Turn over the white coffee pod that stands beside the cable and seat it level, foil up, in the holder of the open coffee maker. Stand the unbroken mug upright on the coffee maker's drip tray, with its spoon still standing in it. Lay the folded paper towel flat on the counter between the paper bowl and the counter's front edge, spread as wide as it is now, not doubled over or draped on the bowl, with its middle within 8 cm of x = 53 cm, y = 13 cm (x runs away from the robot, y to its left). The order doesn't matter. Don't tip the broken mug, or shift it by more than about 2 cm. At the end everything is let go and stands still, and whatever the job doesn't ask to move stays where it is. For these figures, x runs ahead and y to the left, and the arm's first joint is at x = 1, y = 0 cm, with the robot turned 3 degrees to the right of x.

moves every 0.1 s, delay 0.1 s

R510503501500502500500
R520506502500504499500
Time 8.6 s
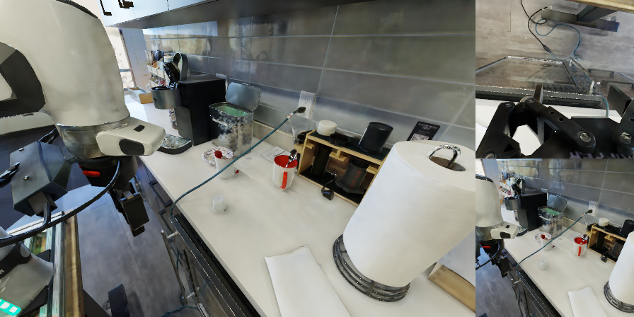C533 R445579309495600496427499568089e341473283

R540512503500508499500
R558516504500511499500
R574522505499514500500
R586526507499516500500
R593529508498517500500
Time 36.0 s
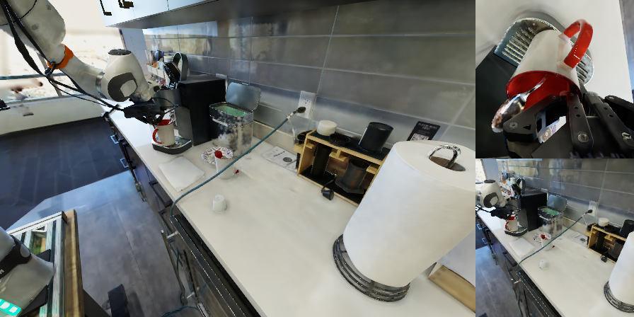C533 R400588455499592539403507479008e378476330

R505491521503502501492
R504491521503501501492
R504492519
R503494515
R503497509
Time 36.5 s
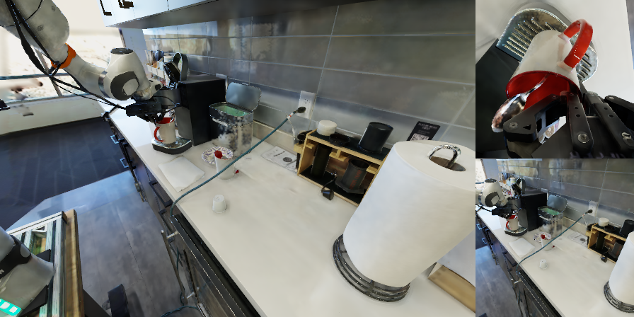C533 R401587459498591541402507480008e379476332

R501499503
hold
R499500498
R499499497
R499499497
R500499497
R500499497
R500499497
R500499497
R500499497
R500501497
R500503497
R500505497
R500507497
R500508498
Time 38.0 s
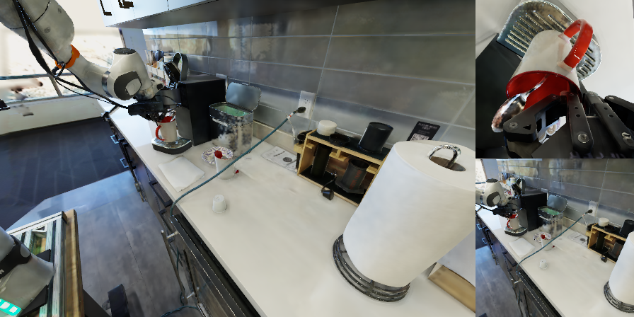C533 R402587461498591541402507480008e380477333

R500509499
R499508500
R499506501
R499505502501501500523
R500505502501501500523
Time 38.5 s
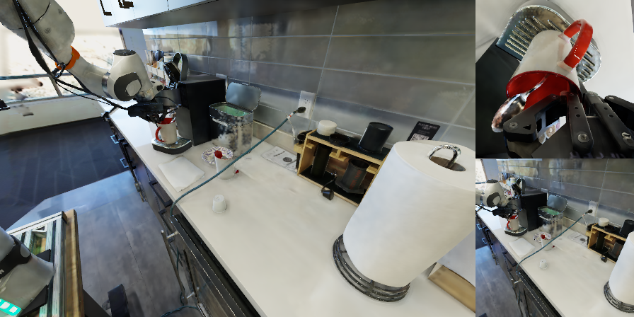C533 R402588460498591540402507480009e380477333

R500504502501500500522
R499506501500500501512
R499507500
R499507500
R499507500
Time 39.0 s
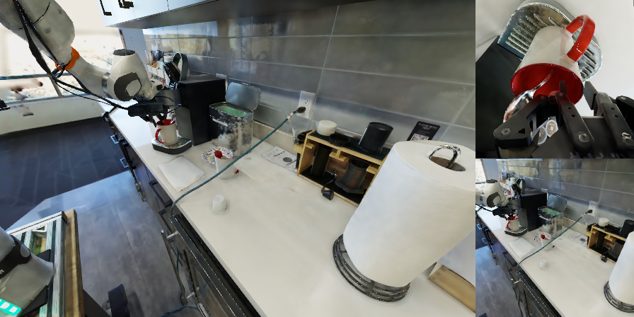C533 R402588461499591541402508480031e380477333

R499506500
R499504500
hold
hold
hold
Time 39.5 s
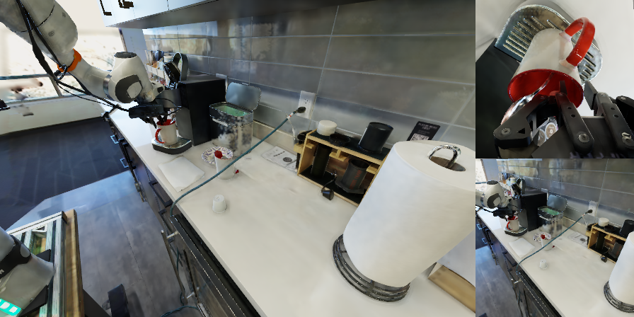C533 R402590461498591541402507481031e381477333

R500488496
R500479492
R502462478499504502500
R504448465497507504500
R508447445492516509506
R510451432488523512506
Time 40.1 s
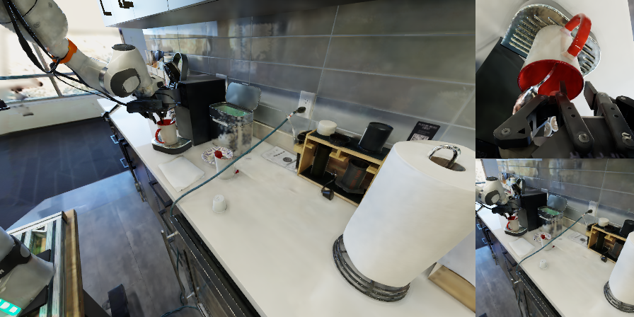C533 R404579457497591541401502488033e376475328

R515463425486528515509
R519473424485532516500
R526485427485533517509
R531493431486534518505
R535499435486534519509
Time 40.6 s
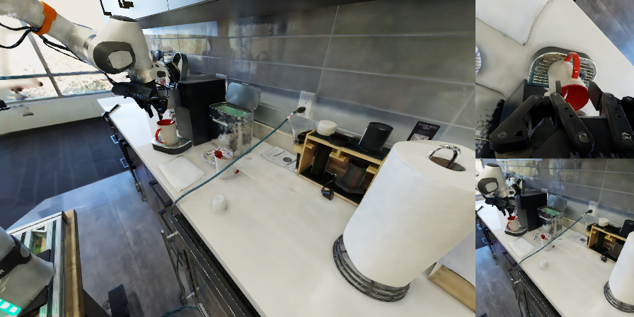C533 R414569434493596528405485527047e366470316

R537502438487535520506
R538503440487535520509
R538502443487534520505
R537500446487534521508
R537499450488534521505
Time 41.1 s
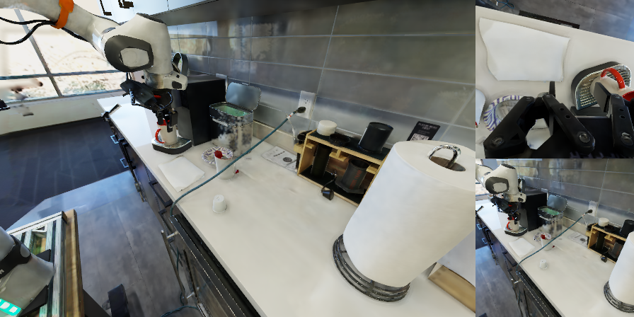C533 R432572410483597519431475567057e369470313

R538500453488534522510
R540501454488534522505
R541501455488534522510
R542501456488534522505
R542501456488534522509
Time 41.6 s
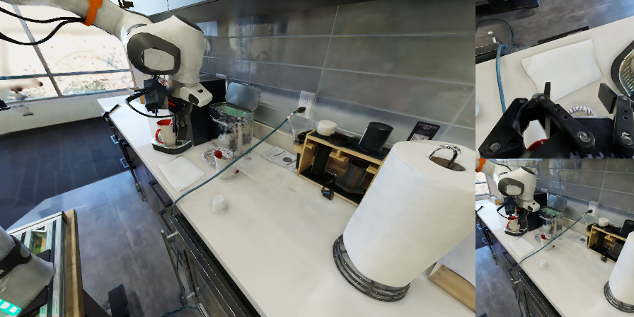C533 R449574390469594516473475593073e378471313

R542501456489534523505
R541503457490534523509
R540505459492534523500
R537508462495535522508
R535510465497536522500
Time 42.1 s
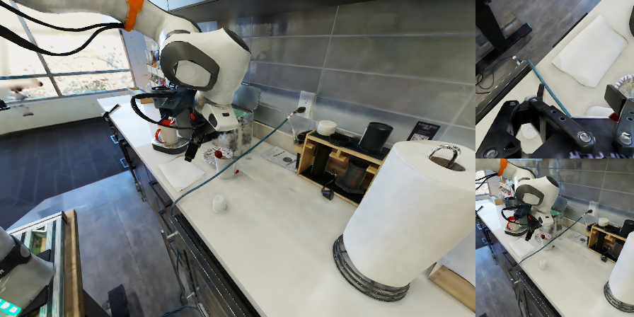C533 R464577373457588520515485598083e390474313

R531514467500536521500
R528516469503536521500
R523520472506536519500
R520522474508537518500
R516525477510537516500
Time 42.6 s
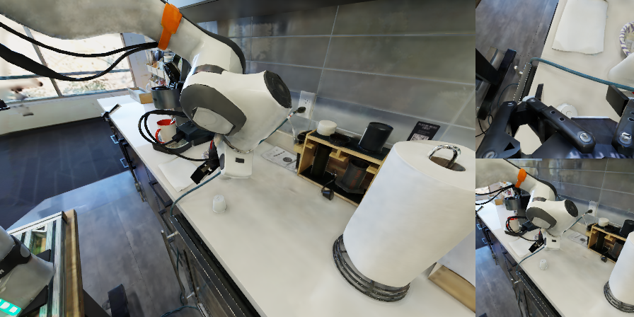C533 R477586357455577545564492577086e402479309

R514529479512537514500
R512532481512538512500
R511533481513538512500
R510532482513537511500
R509530482513535510500
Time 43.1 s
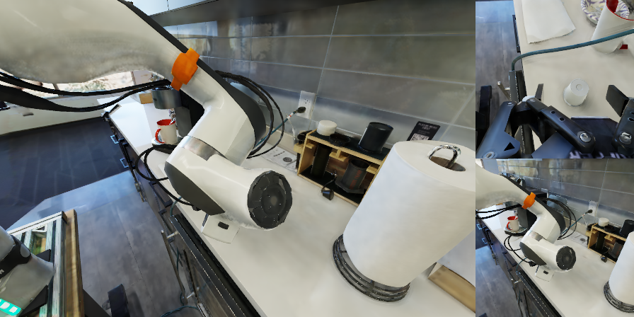C533 R483598348470564571590495542086e407482304

R508523486510528508500
R506516490508521505500
R504507497506513502500
R503500502504507500500
R502496504503503500500
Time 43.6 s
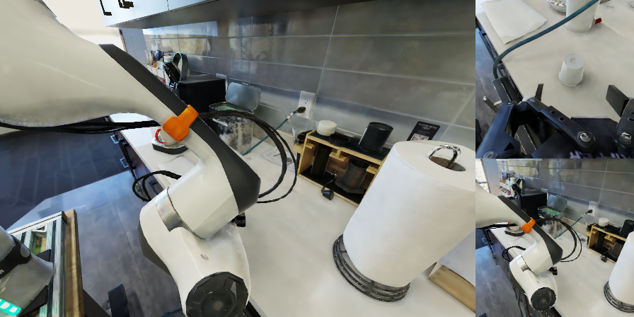C533 R485608342489555583599501512086e410484301

R502494504503502499500
R502494504503501499500
R501494504503501499500
R500495503
R499496503
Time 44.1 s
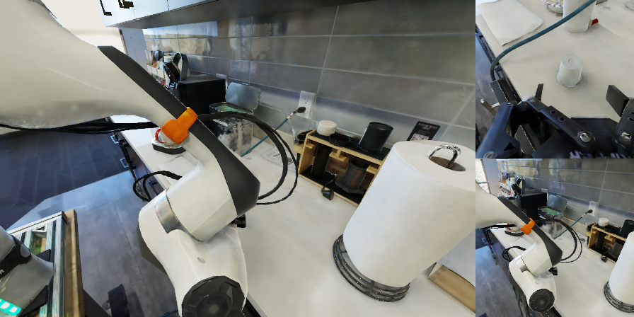C533 R486607343490554583599501511086e410484301

R498496502
R498497501
R498497501
R498497501
R498497501
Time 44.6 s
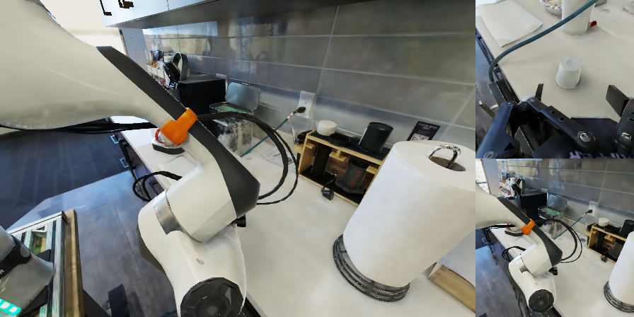C533 R486607343491553584599500511086e410484300

R498497501
R499498500
R499498500
hold
hold
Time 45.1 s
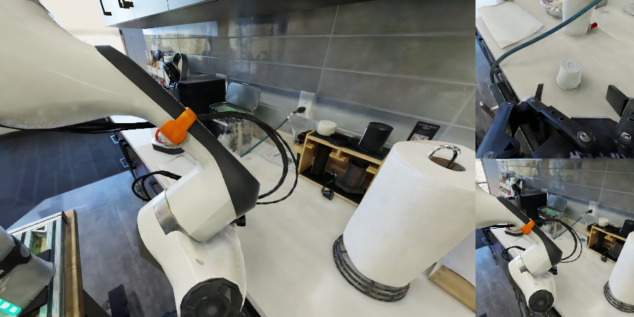C533 R485606343491553584599500511086e410484300

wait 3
R501505507
R501510515
R501518528499500500489
R501527538499500500489
R502533539498500500493
R502536537497500500500
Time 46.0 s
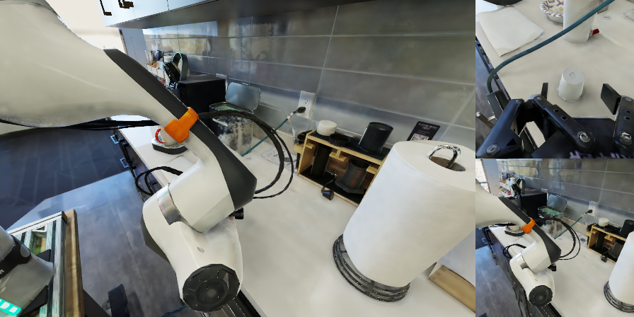C533 R484608353490551586599500511075e411485302

R503532527497500500500
R504527520497501499500
R507521510497501499500
R508516505497501499500
R508513501497501499460
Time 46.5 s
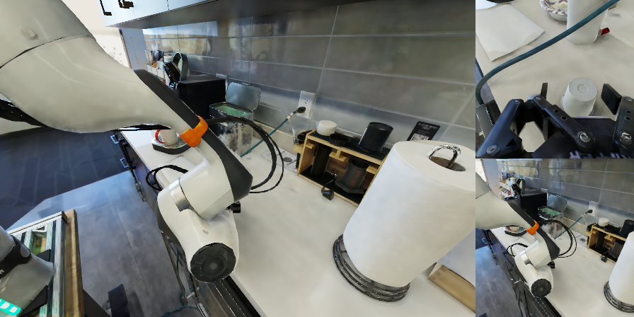C533 R482614360489551586599501512075e413487305

R509512501497501499460
R508512501497501499460
R508512501497501499460
R507511502498500499460
R506509502498500499460
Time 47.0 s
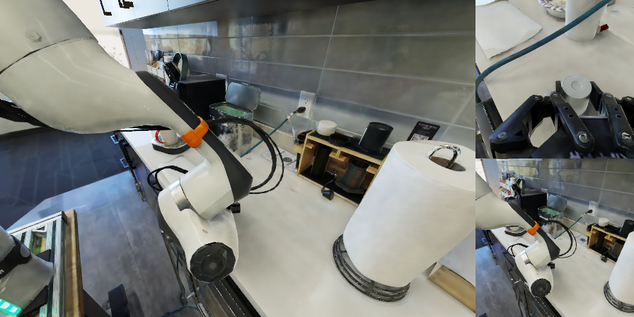C533 R484615360491552585599501511035e414488305

R504507501499500499465
R502507500499500500465
R500507498499500500465
R500507498
R499507498
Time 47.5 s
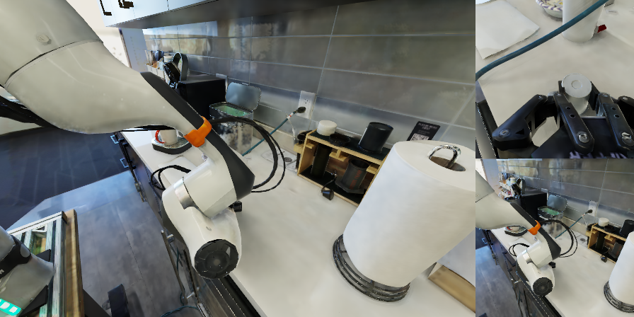C533 R485615361491552585599500511035e414488306

R499507498
R499507497
R499500497
R499493497
R499488497
R498483497
R497483498
R496484498
R495485498
R495486497
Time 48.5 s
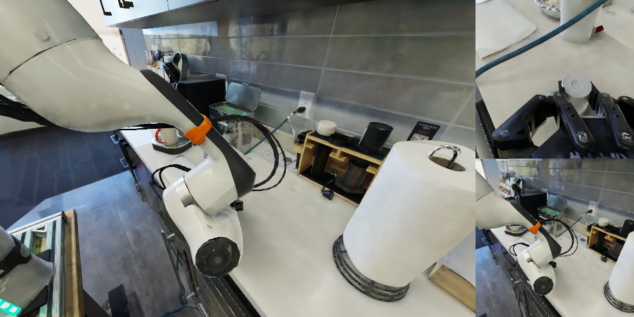C533 R486614361492552585599499511035e414488306

R495486497
R495486497
R494487497
R493490497
R492494497
R493498498
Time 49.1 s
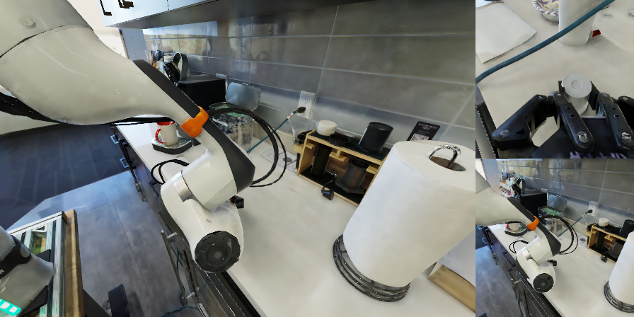C533 R486611361492553584599499510035e412486306

R495500500
R497501501
hold
hold
hold
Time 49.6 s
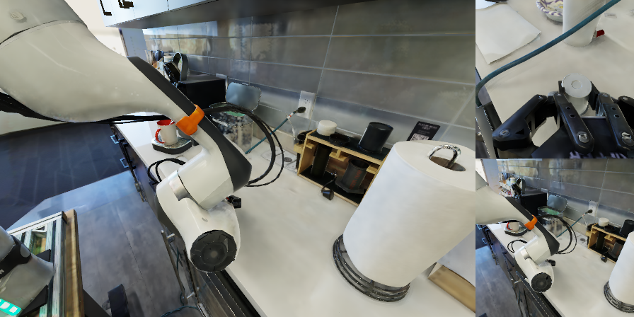C533 R484611360491553584599500510035e411485306

hold
R502501500
R502501500
R502501500
R502501500
R502501500
R505500497495499498490
R507500494491498497490
R512498489482497494490
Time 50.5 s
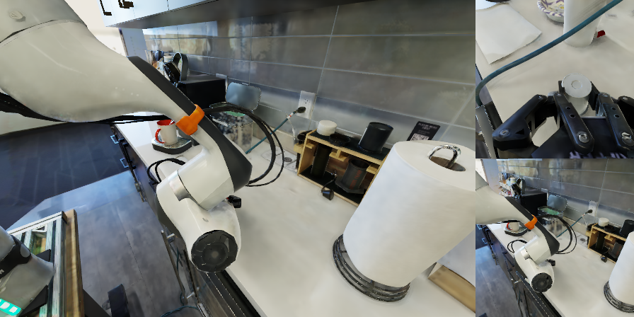C533 R484611360490554584599500512035e410485306

R516496485474496491490
R518492483468496488490
R519489482465496487490
R519488481465496486490
R518490479465496486490
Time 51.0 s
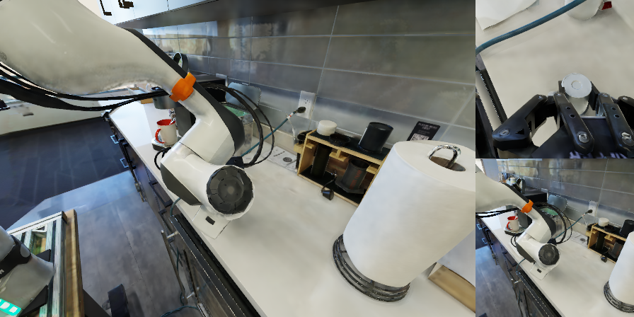C533 R491610353492582556597495522035e405481310

R517494477465496486490
R515497476466496486490
R515500477466495485490
R514501479467495485490
R514502481468494485490
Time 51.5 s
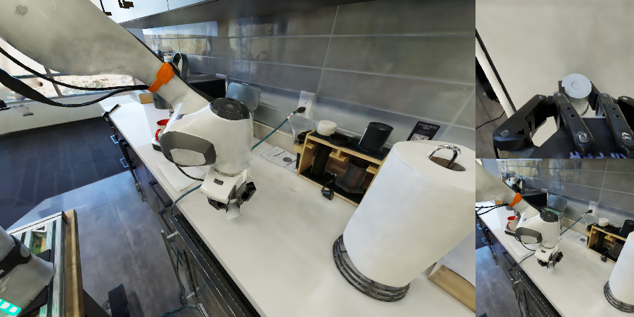C533 R498609343503599512594493534035e400479315

R515504483468494485490
R516507484469494485490
R518511485469493485490
R520514487469493486490
R521515489469492487490
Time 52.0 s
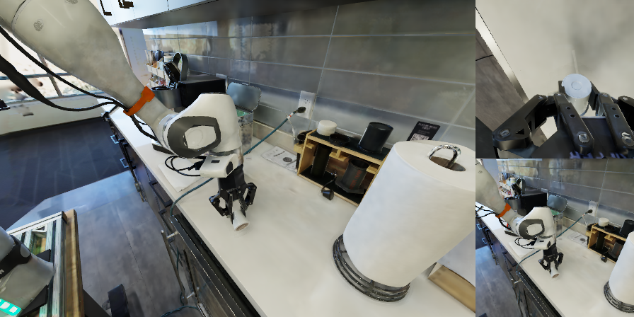C533 R502610334518595473590495543035e399480321

R521514491471493489490
R520513493473494490490
R516515498481495493490
R512517502488497495490
R507516504494498498490
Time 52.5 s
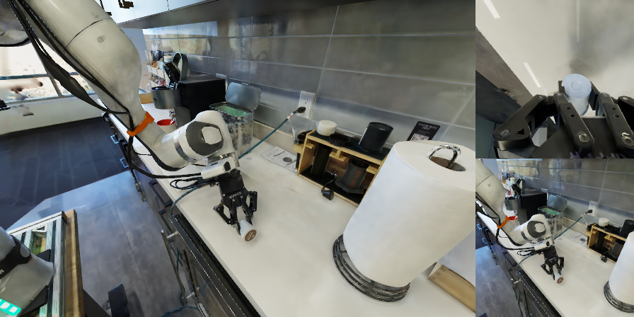C533 R508615329533577445586499551035e402487333

R505514504497498499490
R503509505498498500529
R501506507499498500529
R500505509500498500529
R499505509500498501521
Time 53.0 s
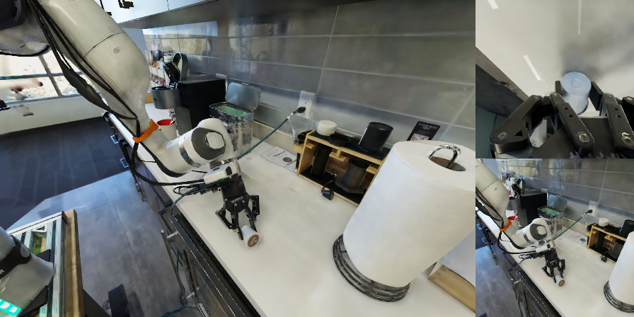C533 R509617328534574443586500551052e404490336

R499505509500498501512
R499505508
R499505508
R499504506
R499503504
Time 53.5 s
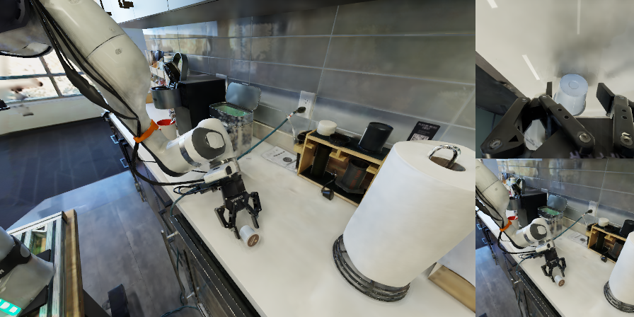C533 R509618329535574443586500552064e404490337

R499502502
hold
hold
hold
R498491503501500500515
R497481505501500501515
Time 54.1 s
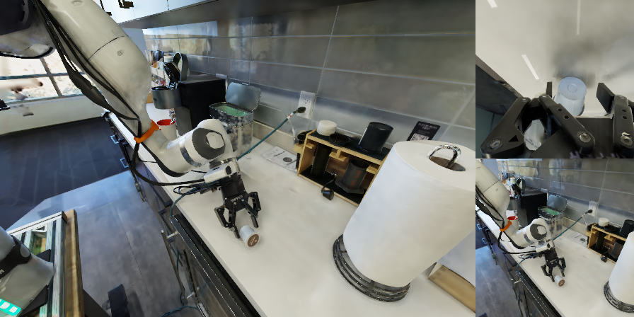C533 R509618330535574443585500552066e404490337

R497474503510500506521
R496470500518500511511
R497473493526501517509
R500477488532500519500
R503482486535499519500
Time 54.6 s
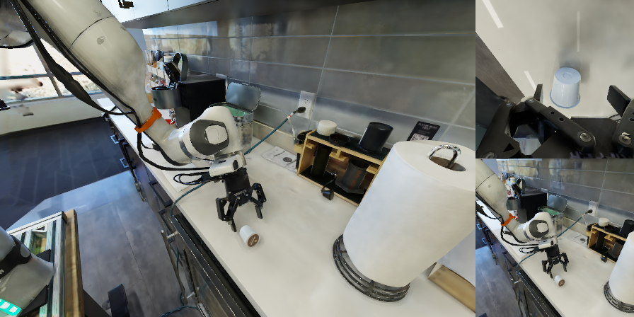C533 R509612330522588458586502550088e404486328

R505487487536498519500
R505489490536498518500
R505491492535498519500
R504491494534499520500
R507492495535499521500
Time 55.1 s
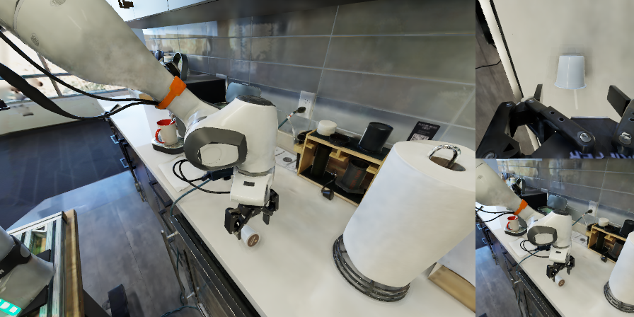C533 R511608324498600502586500551088e409485313

R510495495534499520500
R513498494532499519500
R513501496526499515500
R513503498520499512500
R510504502513499508500
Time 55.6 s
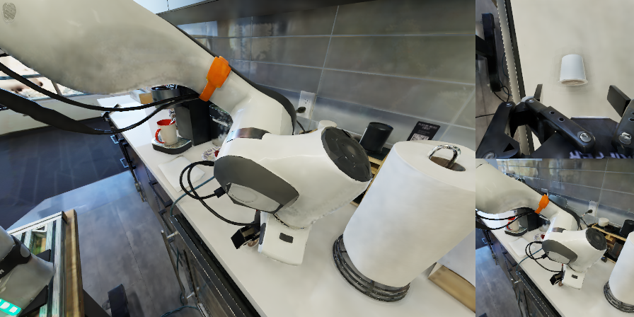C533 R512605320477590538586500552088e418491304

R508503505507500505500
R505502505504500503500
R503500504
R501499502
hold
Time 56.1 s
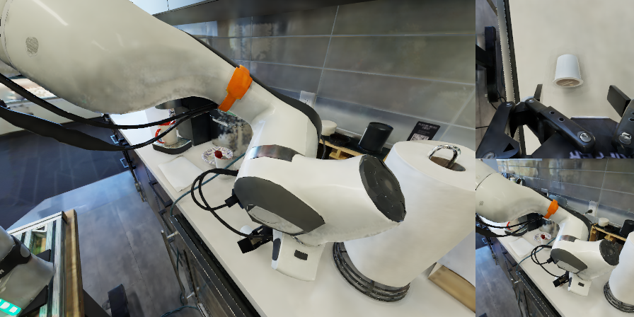C533 R514605321474587542585500553088e423496302

hold
hold
hold
hold
hold
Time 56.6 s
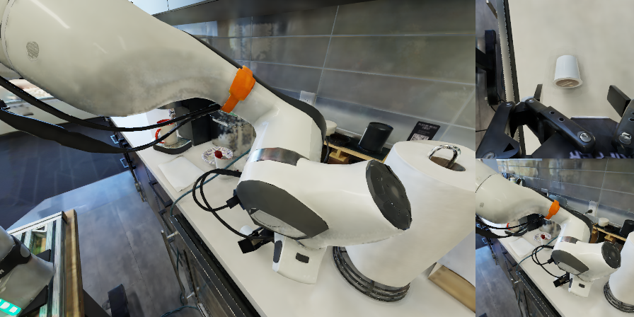C533 R514606321473586544585500552088e423497302

hold
hold
R498508500499501500485
R496516500499501500485
R493526505499501500486
R491533509
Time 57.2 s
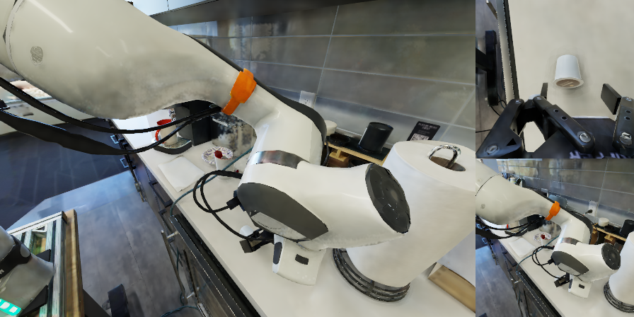C533 R513608321472585544585501552073e424498302

R492532511
R493528511499500497500
R495518508499500497500
R497510504499500496500
R499504501499500496460
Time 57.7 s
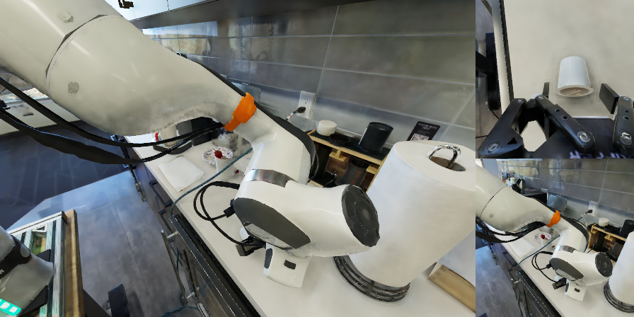C533 R511616324471585544586502552071e426500303

R500502500499500496460
R499502501499500497460
R499502501499500497460
R498502501499500497460
R498502501499500498460
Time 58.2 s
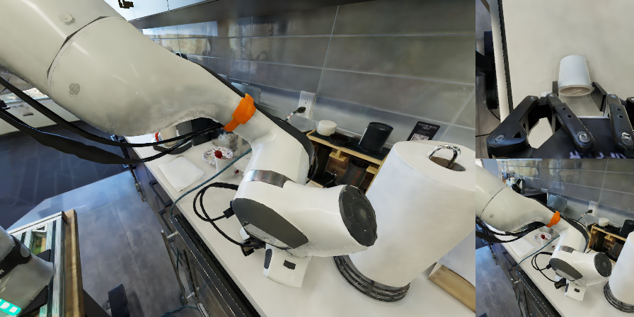C533 R511616324472585544585501552050e426500303

R497502501499500499460
R497502501
R497502501
R498502500
R498502500
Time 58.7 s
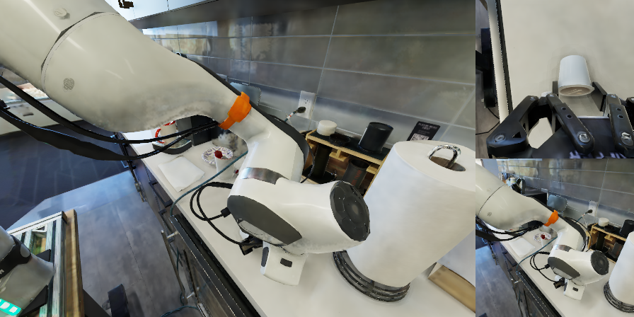C533 R511616325474586543586500552050e424498304

R499502499
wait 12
R498491500500498498490
R497481500500495496490
R495458501501490491490
R493435502501486487490
R486415513502482481490
R476403522503479478490
